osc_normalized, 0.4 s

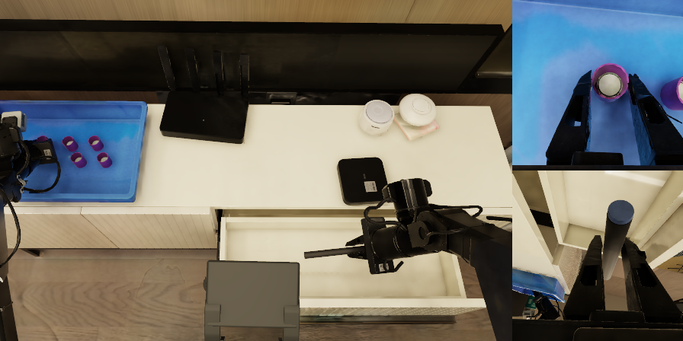R 365 -205 61, 9 46 -88, -98 -13 -17, 14. L 609 511 32, 77 12 -62, 15 -99 0, 25. Camera 150 1 854, 44 0 -90, 3 -100 2

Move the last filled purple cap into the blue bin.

[-0.042, -0.014, -0.051, 0.013, 0.138, -0.129, 1.00, 0.003, -0.001, 0.004, 0.000, 0.000, 0.000, 0.63]
